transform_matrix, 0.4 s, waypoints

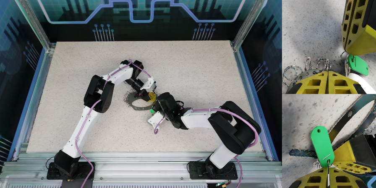R 310 -80 43, 65 32 -69, 30 73 61, 3. L 352 -61 19, -49 -73 -49, -86 49 13, 2. Camera -159 -2 953, 50 1 -86, 0 -100 -1
right matrix: -0.700 0.303 0.647 0.310 0.607 0.730 0.315 -0.080 -0.377 0.613 -0.694 0.043; gripper: 0.003
left matrix: -0.145 -0.861 -0.487 0.352 -0.481 0.491 -0.726 -0.061 0.865 0.129 -0.485 0.019; gripper: 0.002

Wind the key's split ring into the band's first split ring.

right matrix: -0.707 0.297 0.642 0.323 0.597 0.737 0.317 -0.081 -0.379 0.607 -0.698 0.039; gripper: 0.000
left matrix: -0.145 -0.861 -0.487 0.352 -0.481 0.491 -0.726 -0.061 0.865 0.129 -0.486 0.019; gripper: 0.000
